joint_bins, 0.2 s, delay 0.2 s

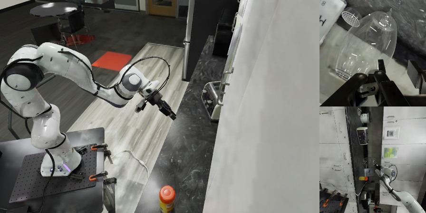R joints 3 -5 -4 -131 -77 148 64, 623 -73 341, 61 -52 -60, 27 84 -47, 37. Camera 401 -735 1050, 16 72 -68, 98 -22 0

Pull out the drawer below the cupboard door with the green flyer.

134 132 135 124 126 117 130 106
